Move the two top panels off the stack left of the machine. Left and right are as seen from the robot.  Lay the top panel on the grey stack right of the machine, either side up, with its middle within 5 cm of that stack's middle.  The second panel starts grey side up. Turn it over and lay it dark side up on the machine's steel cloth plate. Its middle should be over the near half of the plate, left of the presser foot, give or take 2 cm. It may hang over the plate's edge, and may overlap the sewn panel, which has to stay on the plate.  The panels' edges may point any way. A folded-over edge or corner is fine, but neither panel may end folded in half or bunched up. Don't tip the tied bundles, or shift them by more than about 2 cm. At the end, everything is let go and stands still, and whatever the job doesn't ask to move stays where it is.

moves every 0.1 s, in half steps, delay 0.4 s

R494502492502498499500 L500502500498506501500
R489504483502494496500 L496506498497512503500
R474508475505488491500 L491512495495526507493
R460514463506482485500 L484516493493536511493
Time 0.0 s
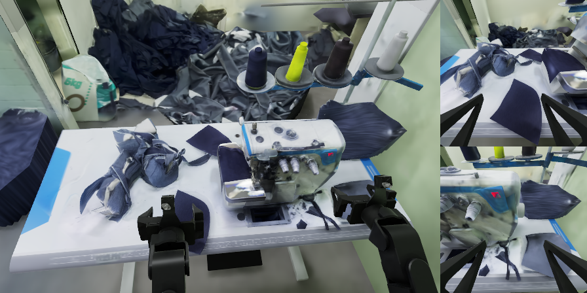C547 R593640350492535593599497510099e616652235 L474644334488540591599501512099e477651217

R445518455508476481494 L468528490490544516487
R439514457511472478494 L470536489489552515491
R427520452511466475491 L463540489488558517485
R420522450514464473495 L465540492487564519490
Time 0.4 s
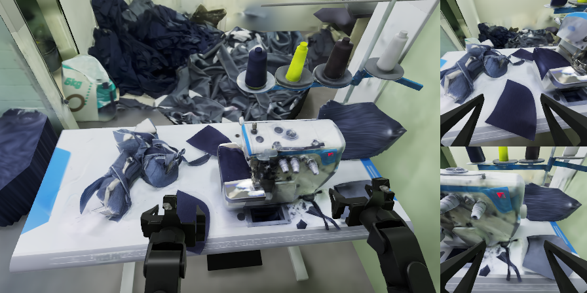C547 R589641348488532594598492516099e617651233 L477644334505541591600501494092e468648216

R412526446514462470491 L463538496487570519484
R405528444514460470494 L461542496487572519489
R399532443514456470490 L455548496485570520483
R397536444515456467494 L456550497484568518489
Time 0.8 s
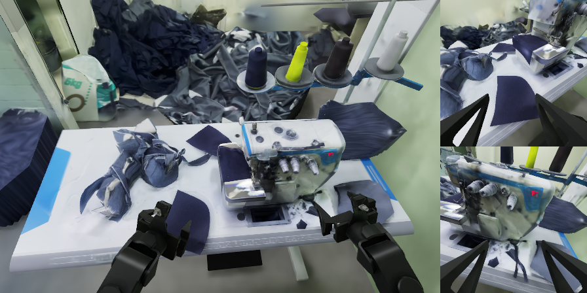C547 R576643341474526593590473533087e621650229 L477650330542547578586507450073e445636219

R396544446513456466490 L459544500484566516484
R393540448513454466494 L462538500485562513490
R395532457518454465490 L474526503486556509487e475394627
R399526462520456468494 L489522496486556509492e479374626
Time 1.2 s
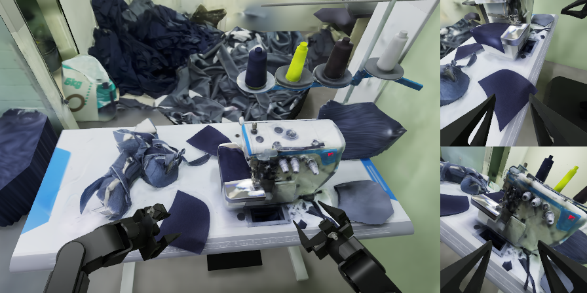C547 R556646331454521586569449550074e625649231 L475658327571558540543511410051e428620237

R400532460517458468491 L465538482488554520490
R405534459515458467495 L459536482487544516494
R411528467516462472492 L470532486490528513494
R415522472517464473495 L482528494493516511500
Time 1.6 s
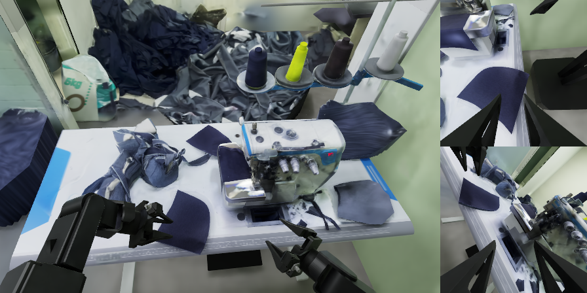C547 R534652322435524572538428559061e626649240 L474664327578563503498507400033e426607259

R419524474512468474493 L500522500495508504500
R421518477512470480500 L502516506
R436514485510474484495 L497512505
R449518488507480484500 L495514504
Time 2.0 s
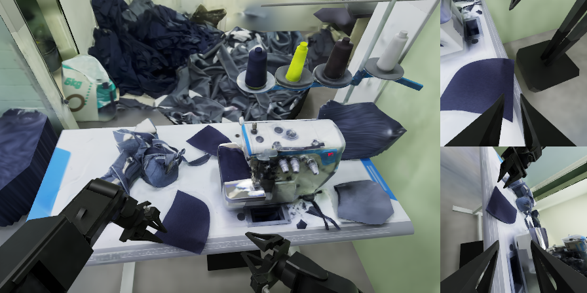C547 R518658316424533556505417555051e622648253 L468670323571568482475500403025e427594273

R463512496505486488500 L498512501
R472508500504490492500 L501512502
R486506501502494496500 L500508500
R493506498 L498506501
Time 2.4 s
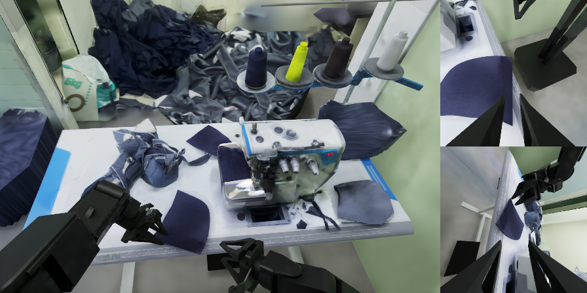C547 R505660313420539545485414548044e616647264 L468672324571568481474500404025e429595275

R496504495
R496504495
R496502495
R496502495
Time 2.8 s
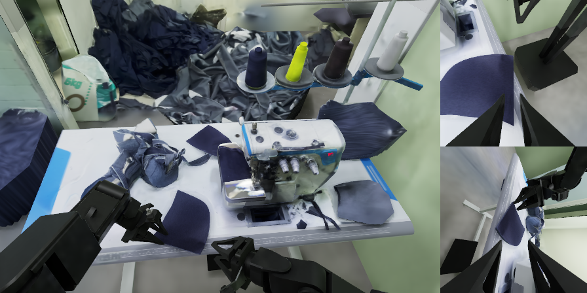C547 R502661313419541543481413546044e613646268 L468673324571568481474501404025e429595276

hold
hold
hold
hold
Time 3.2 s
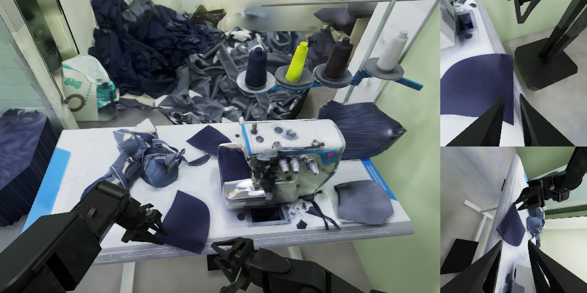C547 R502661313419541542480413546044e613646268 L468674324570568481474500404025e430595276

L502504499
L502510499
L501514502500498500500
L502516499
L502512496
L501508494
L500504497
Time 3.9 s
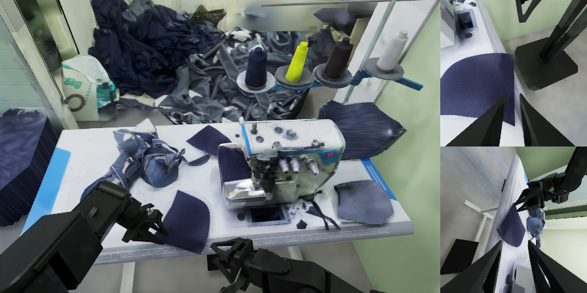C547 R502661312419541542480414546044e613646268 L468674325570569481474500403025e430596277

L500504497
L500504497
L500504497
L500504497
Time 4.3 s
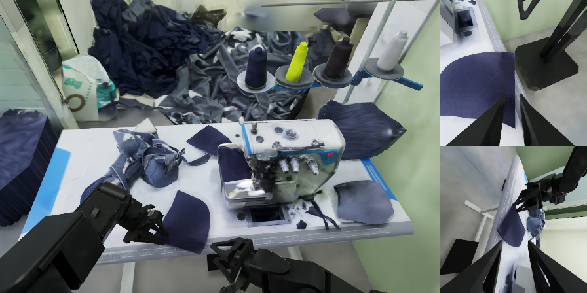C547 R502661312419541542480414546044e613646268 L468676325570569481474500403025e431596277

L502502499
hold
hold
hold
hold
hold
L500502500
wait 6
L500500500500500500475
L500500500500500500475
L500500500500500500489
L500500500500500500493
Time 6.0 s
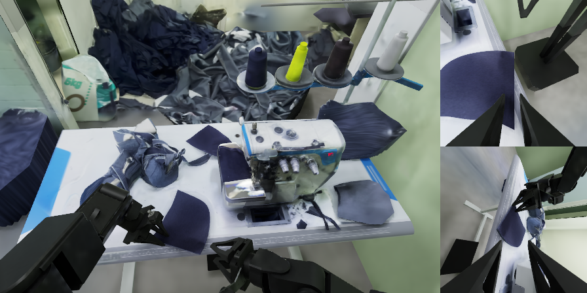C547 R502661312419541542480414546044e613646268 L468676325570568481475500403025e431597277

L500500500500500500493
L500500500500500500493
hold
hold
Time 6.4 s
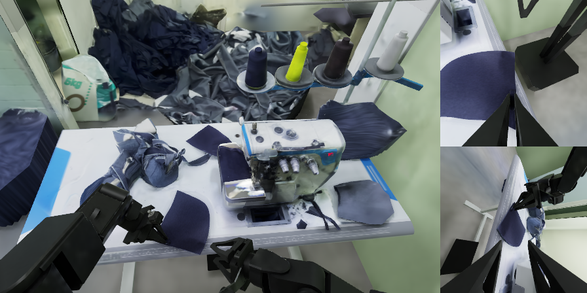C547 R502661312419541542480414546044e613646268 L468676325570568481475500403008e431597276

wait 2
R497502503 L502490496500496500493
R495502504 L504482492500494500493
R489506506 L508466488502490496493
R484508508 L496460485502484499493
R478512511 L491466486503478500493
R476512512 L498472488503474497493
R475516513 L507476486503468495493
R476516515 L505478488503460497493e482548409
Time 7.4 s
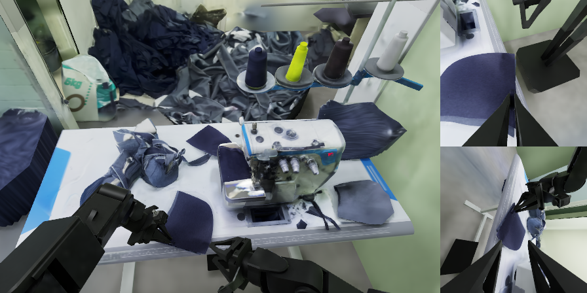C547 R500662313419541542480414546044e611646269 L471673323571568486482499402007e429600271

R476518515 L504478492505456496494e485542406
R477516513 L491486489504460505494
R479516512 L497480490503460500494
R482514510 L500486484501466502494
